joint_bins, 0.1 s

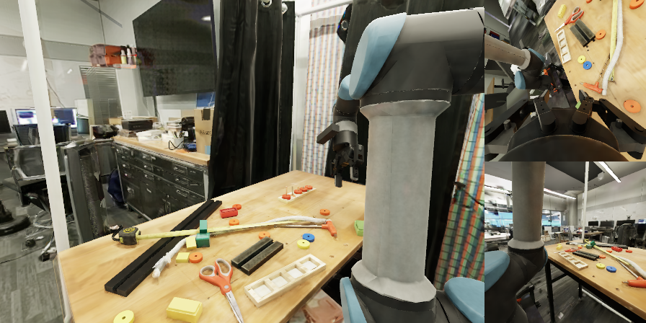R joints -235 -79 86 -56 -88 -116, 336 -229 179, -34 55 -76, 75 -32 -57, 65. Camera 35 463 418, 72 -65 -24, -67 -74 -3

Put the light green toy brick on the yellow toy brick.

125 142 120 134 126 97 185
